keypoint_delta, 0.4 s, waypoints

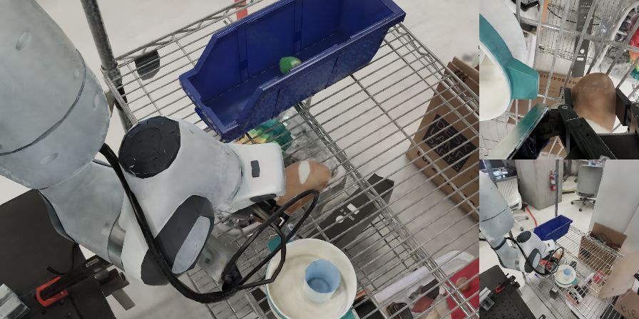R 46 801 375, 40 89 22, -71 15 69, 47. Camera 825, 0 87 50, 100 0 0

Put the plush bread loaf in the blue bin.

R500475500472506528528494472
